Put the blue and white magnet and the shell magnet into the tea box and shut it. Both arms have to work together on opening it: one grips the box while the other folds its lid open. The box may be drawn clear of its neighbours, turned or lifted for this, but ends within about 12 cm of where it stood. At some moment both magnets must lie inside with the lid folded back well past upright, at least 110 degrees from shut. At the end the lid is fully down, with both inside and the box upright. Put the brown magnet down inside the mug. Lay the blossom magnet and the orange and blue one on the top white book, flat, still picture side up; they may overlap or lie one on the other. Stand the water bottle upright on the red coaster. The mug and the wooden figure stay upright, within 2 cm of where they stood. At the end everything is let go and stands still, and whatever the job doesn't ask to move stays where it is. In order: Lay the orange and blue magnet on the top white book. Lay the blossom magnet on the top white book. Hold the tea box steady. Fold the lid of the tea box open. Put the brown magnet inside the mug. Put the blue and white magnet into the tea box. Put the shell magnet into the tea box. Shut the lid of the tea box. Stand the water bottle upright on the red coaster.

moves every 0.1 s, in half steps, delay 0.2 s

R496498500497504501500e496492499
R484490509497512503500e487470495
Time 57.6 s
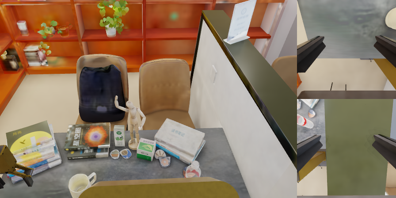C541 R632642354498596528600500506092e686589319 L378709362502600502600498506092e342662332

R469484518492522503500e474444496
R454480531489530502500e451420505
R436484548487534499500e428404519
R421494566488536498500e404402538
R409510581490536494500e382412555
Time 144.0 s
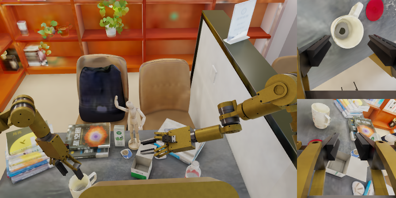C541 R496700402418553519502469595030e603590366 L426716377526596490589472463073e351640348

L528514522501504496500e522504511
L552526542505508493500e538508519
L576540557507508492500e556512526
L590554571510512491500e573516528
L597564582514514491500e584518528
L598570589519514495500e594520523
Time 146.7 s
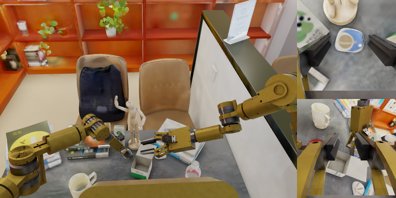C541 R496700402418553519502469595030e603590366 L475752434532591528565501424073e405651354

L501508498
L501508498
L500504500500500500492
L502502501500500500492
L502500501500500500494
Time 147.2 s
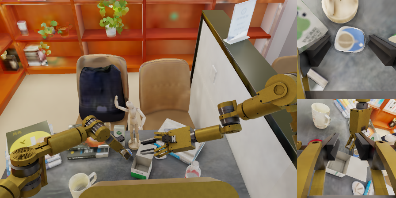C541 R496700402418553519502469595030e603590366 L475754434532591528565500424072e406652353

hold
hold
hold
L501500498501500498488
L501500498501498498488
L500500500500500500492
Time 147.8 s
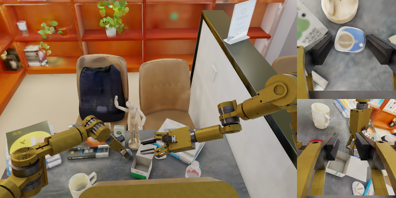C541 R496700402418553519502469595030e603590366 L476754433532590528564501423064e406652353

L500500500500500500493
L503498499500498500493
L500500500500500500493
L499488502
L496476500
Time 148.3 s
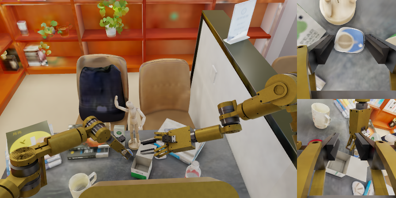C541 R496700402418553519502469595030e603590366 L476753433533590528565500424062e405652354

L497480503
L496492505
hold
hold
hold
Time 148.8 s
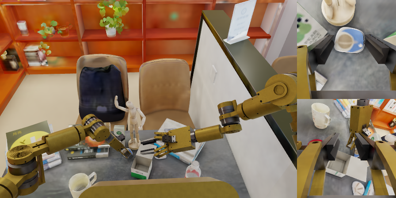C541 R496700402418553519502469595030e603590366 L476751433533590528565500424062e401651355

L498498493496502499490e496500500
L497494473492508493490e469500503
L495482451488516482504e429500507
L487460435486522475500e397500505
L481428428489526468500e375500497
L477394420495530464500e362496485
L468366421503532460490e358492473
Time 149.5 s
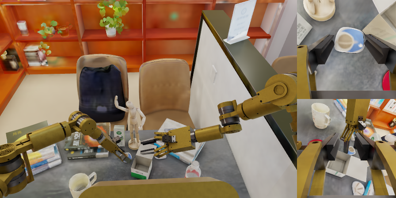C541 R496700402418553519502469595030e603590366 L476741418552584511547482414061e384650354

L460350420509534461490e364488463
L455350423514530465504e378486455
L456366430518526470500e396486453
L460398442517520479500e422488459
L472440466511510489490e453492473
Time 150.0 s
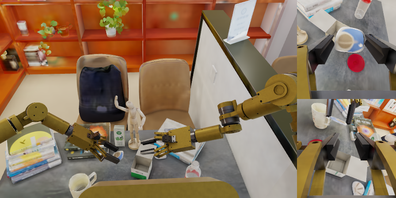C541 R496700402418553519502469595030e603590366 L469703394579561495510480402061e355648347

L487480489e481498488
L496496499501500498504
hold
hold
L500500500500500500490
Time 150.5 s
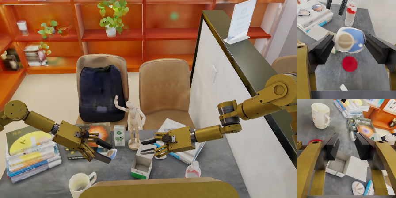C541 R496700402418553519502469595030e603590366 L465696390582557494504484401061e346647343

hold
R498500493503496497500e502498501 L500500500500500500504
R490506477513486494500e506502502
R477506459524474492500e509508505
R469506447536466490500e512512509
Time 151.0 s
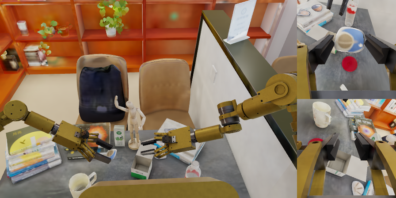C541 R496700401418554518498466594030e603590366 L465696390582557494504484401061e346647343

R461498446547458490500e515516510 L500500500500500500490
R457490451550454492500e517518511
R452474464558456494500e517518511 L500500500500500500504
R450462479561460498500e516516508
R453452488558464501500e514514508
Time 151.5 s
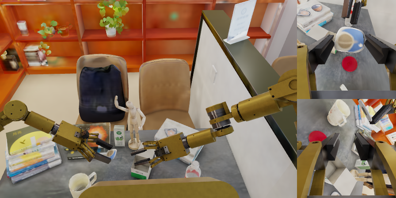C541 R486699388418557511459429558030e607593368 L465696390582557494504484401061e346647343

R458448499552470503500e512512507 L500500500500500500490
R467454502540480503500e509510505
R480472503523490500500e506508502 L500500500500500500504
R493490502508498501500e506506502
hold
